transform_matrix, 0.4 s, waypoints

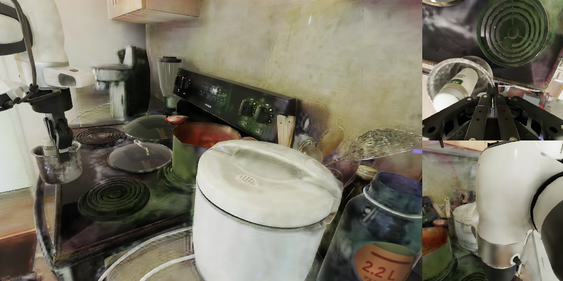R 308 179 123, 0 -1 -100, 27 -96 1, 4. Camera 352 -399 392, 50 77 -39, 85 -52 8
matrix: 0.964 0.267 -0.003 0.308 0.267 -0.964 -0.007 0.179 -0.004 0.006 -1.000 0.123; gripper: 0.004

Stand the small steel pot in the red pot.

matrix: 0.995 0.103 0.006 0.349 0.103 -0.995 0.000 0.178 0.005 0.001 -1.000 0.236; gripper: 0.000
